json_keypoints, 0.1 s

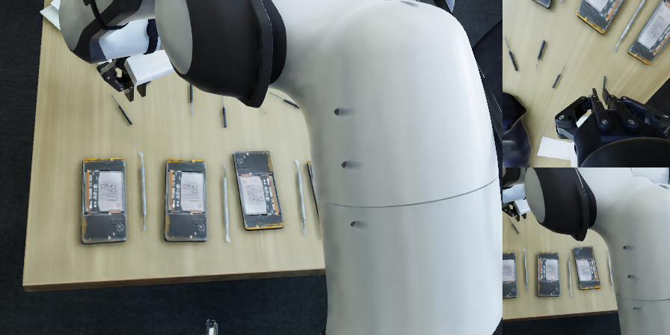R 645 207 52, 2 0 -100, -50 87 -1, 20. Camera -32 211 850, 53 -21 -82, -9 -98 19
{"arm": {"points": [642.3, 206.4, 172.0, 654.5, 189.5, 52.1, 634.5, 224.1, 51.9]}}

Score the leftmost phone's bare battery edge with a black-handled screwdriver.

{"arm": {"points": [629.9, 217.5, 167.5, 640.2, 199.9, 47.6, 620.1, 234.9, 47.5]}}
